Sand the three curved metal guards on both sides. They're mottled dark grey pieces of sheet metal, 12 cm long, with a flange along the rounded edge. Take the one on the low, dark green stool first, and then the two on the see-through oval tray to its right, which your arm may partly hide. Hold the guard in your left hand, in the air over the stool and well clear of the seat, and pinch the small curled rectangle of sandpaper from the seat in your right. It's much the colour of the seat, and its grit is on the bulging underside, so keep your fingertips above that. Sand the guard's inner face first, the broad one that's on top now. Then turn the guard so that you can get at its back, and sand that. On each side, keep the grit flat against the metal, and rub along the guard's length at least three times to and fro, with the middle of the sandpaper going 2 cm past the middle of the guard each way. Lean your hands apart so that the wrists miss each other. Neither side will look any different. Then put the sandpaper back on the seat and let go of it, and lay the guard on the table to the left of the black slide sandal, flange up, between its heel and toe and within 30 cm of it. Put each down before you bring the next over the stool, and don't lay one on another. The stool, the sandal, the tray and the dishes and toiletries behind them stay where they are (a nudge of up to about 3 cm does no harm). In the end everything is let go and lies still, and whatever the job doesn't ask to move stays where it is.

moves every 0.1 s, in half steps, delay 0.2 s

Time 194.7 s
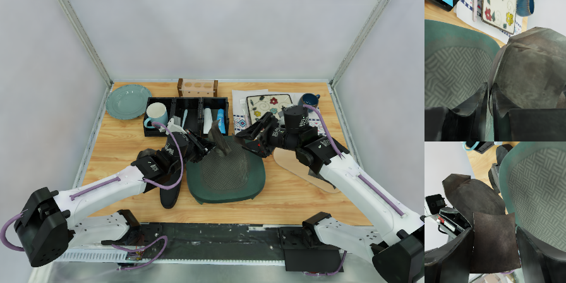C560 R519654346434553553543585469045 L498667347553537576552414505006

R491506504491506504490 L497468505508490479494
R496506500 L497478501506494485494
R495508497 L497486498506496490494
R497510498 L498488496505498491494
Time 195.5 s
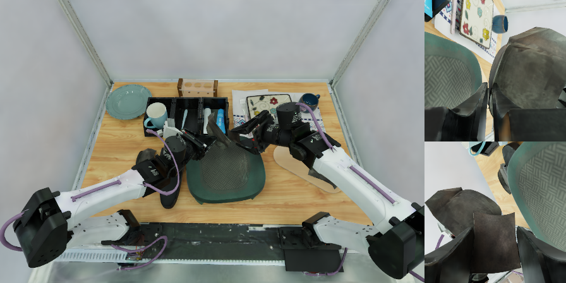C560 R515655350434554552533583456045 L498661349549523584534406506006

R501504498 L500506500
L500506500
L500506500
L500506500
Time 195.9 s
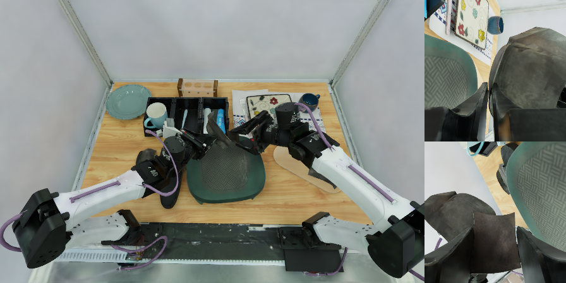C560 R515656350434555552534583455045 L498659349549522584533406505006

L500506500
L500506500
L500506500
L500506500
L500506500
L500506500
L500504500
L500504500
L500504500
L500504500
L500504500
R492510498503494506490 L501504498
R482518494505488515490 L501504498
R472524493506490513490 L503504495
R464526486503490511490 L506504494
R454498499504492509490 L518502478
R448478506501492510490 L529502463
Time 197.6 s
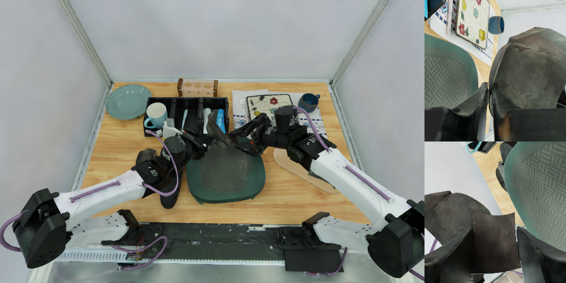C560 R514658349432553551533584456045 L498660349549522584533406505006

R450470526500496507490 L538500448
R449452542502498508490 L540498445
R462460533505498508490 L526498464
R475478518505498508490 L511496486
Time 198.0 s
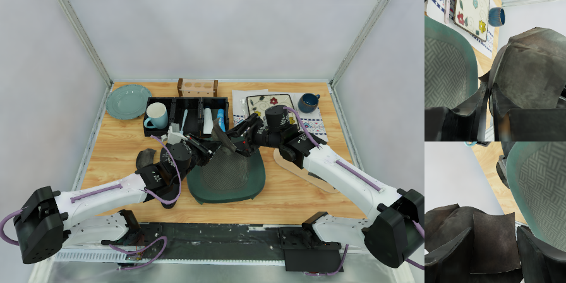C560 R507659350430553547533584457045 L503660342551523583534406505006

R497504482503496506490 L483494525
R509514461503494506490 L469492544
R520524442502494508490 L457492561
R527524430502492508490 L450490568
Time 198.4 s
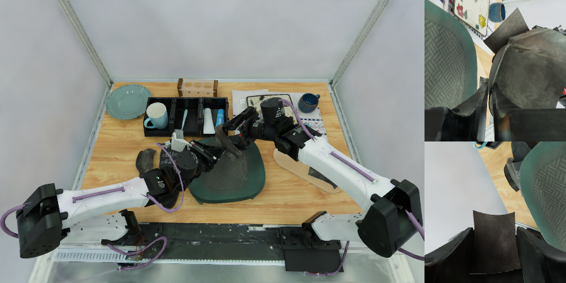C560 R505657353429552548533584457045 L505661340550523584533406506006

R516504449504494509490 L472488539503508499494
R505494464502492508490 L490486517505508499494
R487480495500492504490 L514484485505506499494
R474470517498494503490 L534482458507504500494
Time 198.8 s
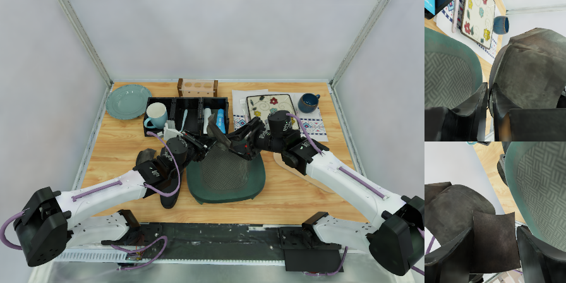C560 R509660347429550549531585458045 L498662349548525584533406509006

R462462536 L546484441507504500494
R454458550502496504490 L556482429505504499494
R465472532502496504490 L536482454
R478488513 L513484482503494495494
